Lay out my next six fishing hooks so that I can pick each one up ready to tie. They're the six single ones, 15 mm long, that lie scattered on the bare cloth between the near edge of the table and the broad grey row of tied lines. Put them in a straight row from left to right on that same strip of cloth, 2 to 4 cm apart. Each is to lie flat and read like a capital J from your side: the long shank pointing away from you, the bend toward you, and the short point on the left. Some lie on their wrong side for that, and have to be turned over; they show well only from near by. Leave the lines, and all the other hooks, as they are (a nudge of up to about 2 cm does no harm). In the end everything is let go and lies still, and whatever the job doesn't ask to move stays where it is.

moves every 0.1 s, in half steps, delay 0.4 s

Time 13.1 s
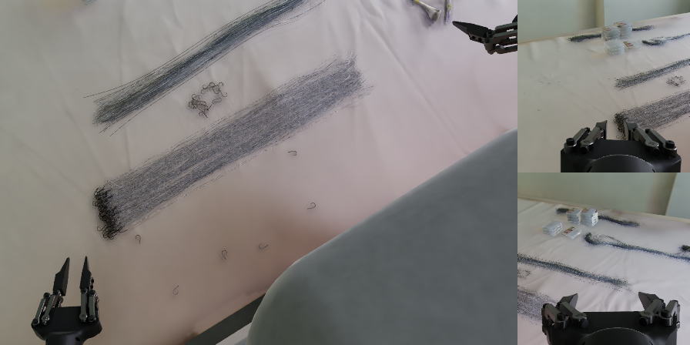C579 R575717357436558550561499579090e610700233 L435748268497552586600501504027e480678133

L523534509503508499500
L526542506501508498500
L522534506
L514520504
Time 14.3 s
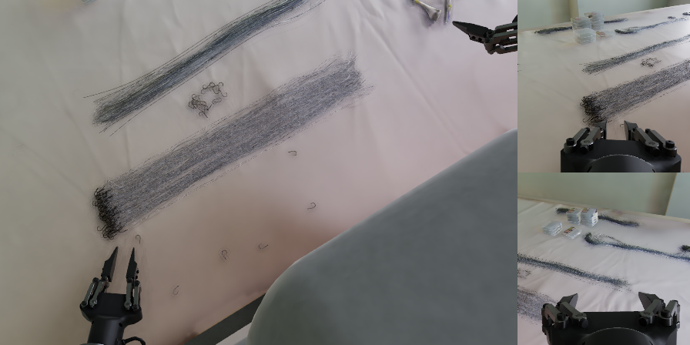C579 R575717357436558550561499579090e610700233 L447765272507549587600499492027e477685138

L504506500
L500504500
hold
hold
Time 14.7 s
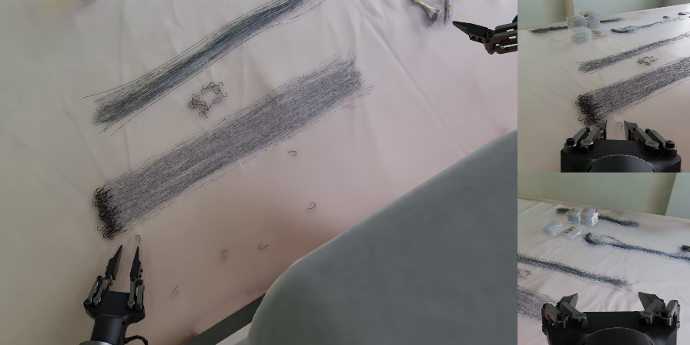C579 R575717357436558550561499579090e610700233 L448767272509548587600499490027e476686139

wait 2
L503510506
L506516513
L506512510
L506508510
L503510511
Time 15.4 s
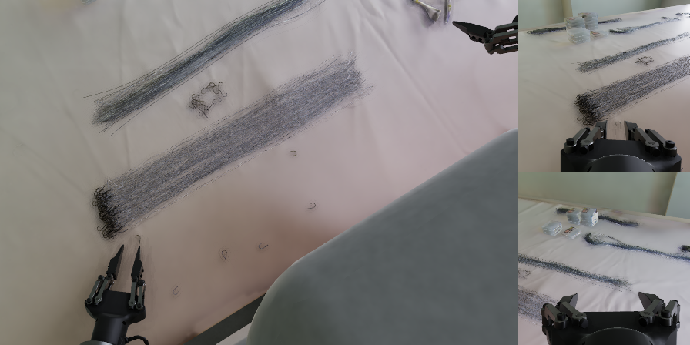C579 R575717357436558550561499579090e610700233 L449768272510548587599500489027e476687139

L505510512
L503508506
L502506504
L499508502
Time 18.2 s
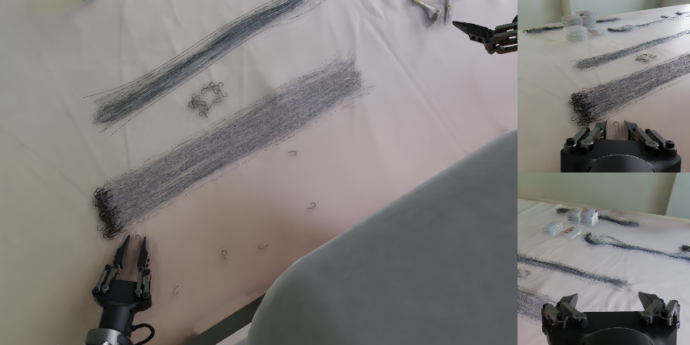C579 R575717357436558550561499579090e610700233 L450772276510547588599499489022e476691143

L501506494
L501506494
L501492494
L501480494
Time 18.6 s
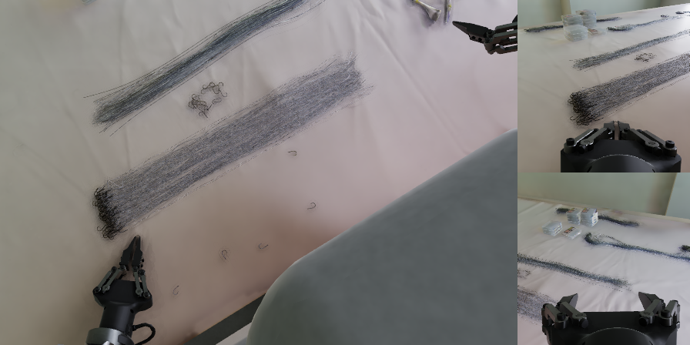C579 R575717357436558550561499579090e610700233 L450772277509548587599500489008e476691143

L501456498
L500434504
L500448507
L501474505
L502490504
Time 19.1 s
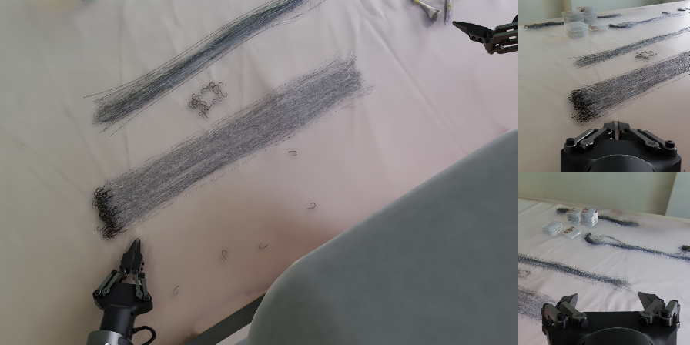C579 R575717357436558550561499579090e610700233 L450770275509550586600499490008e477689141

L502492501
L501492503
L501494503
L501496503
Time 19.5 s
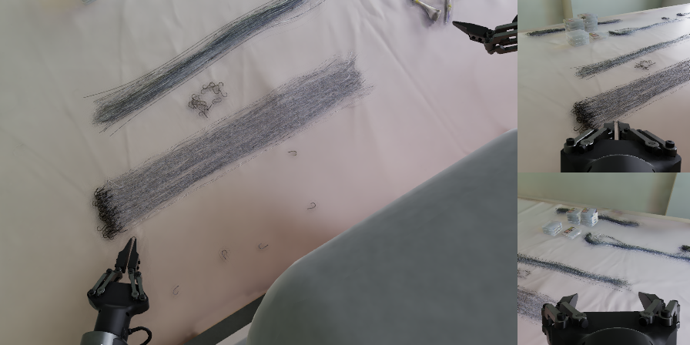C579 R575717357436558550561499579090e610700233 L450764275509549587599500490008e477687140

hold
hold
hold
L500498500505522540500
L500498500508544577500
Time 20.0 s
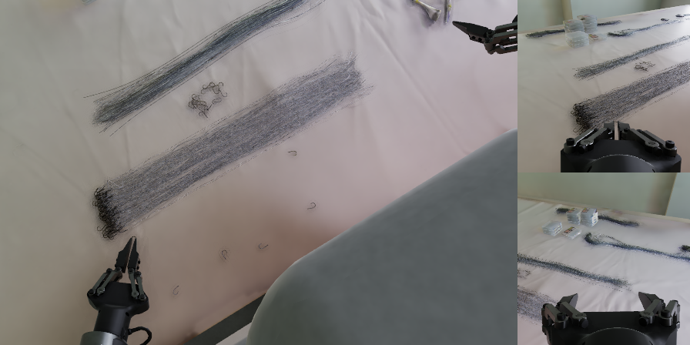C579 R575717357436558550561499579090e610700233 L450764276509549587599500490008e475687139

L507500500510552589500
L507502500510552589500
L510502499509552588500
L506502497509552588500
L508500498510552589500
L508502498510552589500
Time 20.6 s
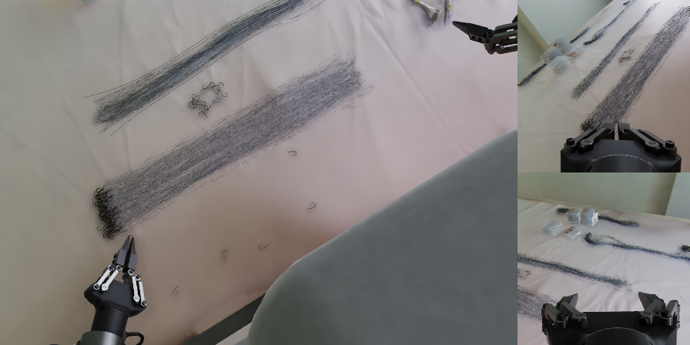C579 R575717357436558550561499579090e610700233 L449763276509548587571558461008e467684137

L506506497508550590500
L504506498509550591500
L504502500510552589500
L504506498509552588500
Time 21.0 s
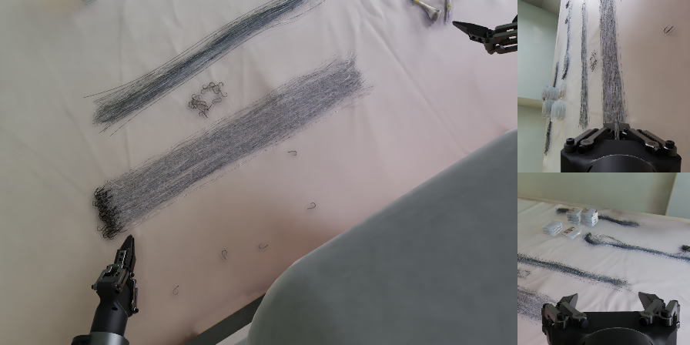C579 R575717357436558550561499579090e610700233 L450763275509548587502588452008e458681136

L503504499509552591500
L503504499509552591500
L503504499510550589500
L501504498510550589500
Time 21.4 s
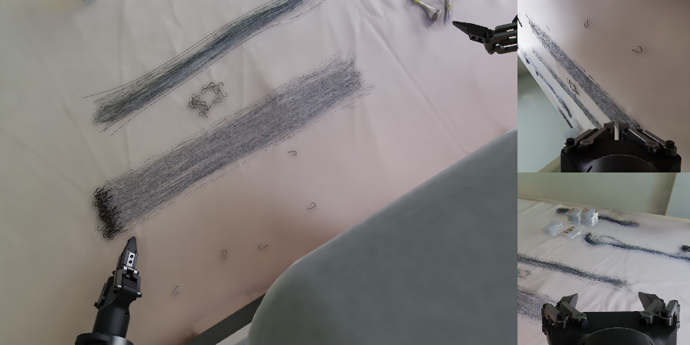C579 R575717357436558550561499579090e610700233 L449764275509548587431566471008e447677137

L502518497505530551500
L498526499500508512500e466502522
L501530498e468504523
L501526498
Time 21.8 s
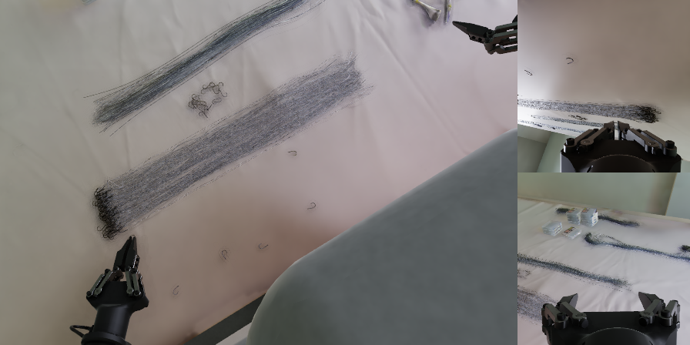C579 R575717357436558550561499579090e610700233 L449764275509548587400506507008e437675140

L501518498
L498514499
L500512500e477500516
L503514499e470498520
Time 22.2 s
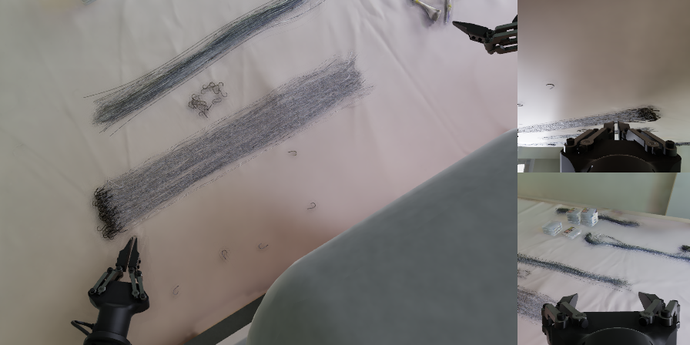C579 R575717357436558550561499579090e610700233 L449768275510548587401501511008e432675143

L501514498
L501514498
L498514499
L502508501500500500519e487502511
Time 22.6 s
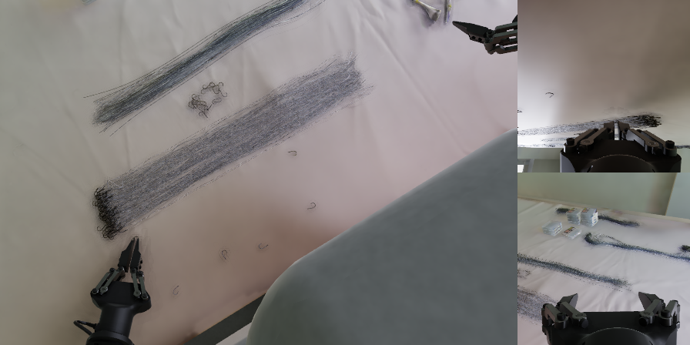C579 R575717357436558550561499579090e610700233 L449770276510548587401501510008e430676145

L503504499500500500519e485498510
L500502500499500502514
hold
hold
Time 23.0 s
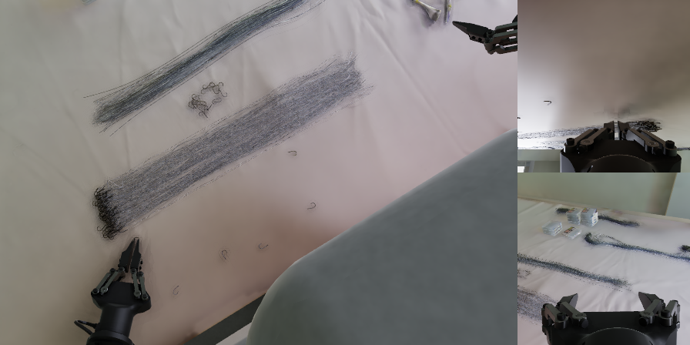C579 R575717357436558550561499579090e610700233 L449772275510548587401501510012e428676147

hold
hold
hold
hold
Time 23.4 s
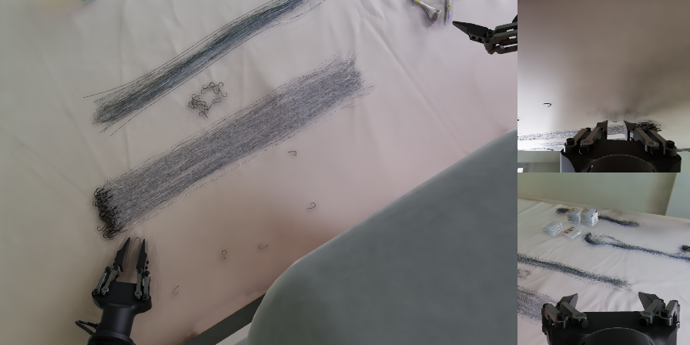C579 R575717357436558550561499579090e610700233 L449772275509549587401501510025e426675147

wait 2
L500486500
L500470500
L499458497
L501454498e463460504
L501472498497480461500e478476501
L504490500493458422500
L501498498491450409500
